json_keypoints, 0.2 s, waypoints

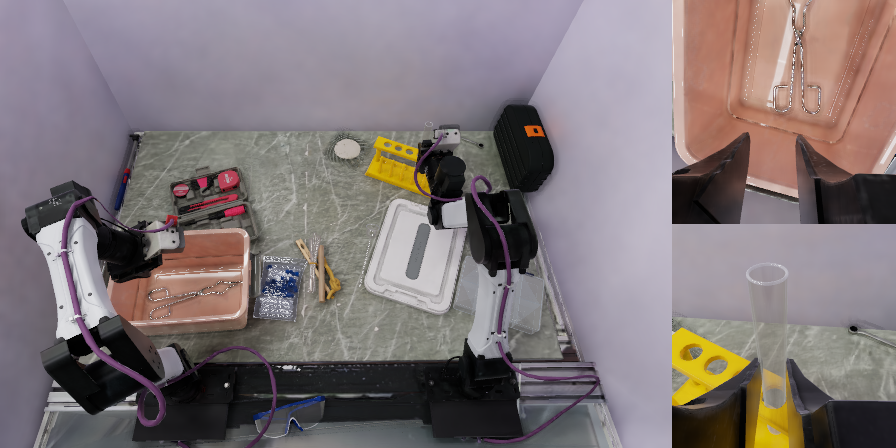R 578 -254 139, 100 8 2, 8 -100 0, 18. L 204 369 196, 23 -37 -90, -96 -26 -14, 35. Camera -166 9 965, 52 -3 -86, -2 -100 2
{"right": {"points": [458.8, -264.1, 136.3, 576.8, -235.1, 139.0, 580.0, -273.0, 139.1]}, "left": {"points": [176.0, 413.3, 304.7, 177.4, 362.2, 192.7, 229.7, 376.5, 200.2]}}

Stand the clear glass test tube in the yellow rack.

{"right": {"points": [460.3, -263.9, 129.7, 578.7, -243.9, 139.0, 580.4, -263.8, 139.0]}, "left": {"points": [175.9, 413.1, 304.8, 177.6, 362.1, 192.8, 229.7, 376.4, 200.4]}}
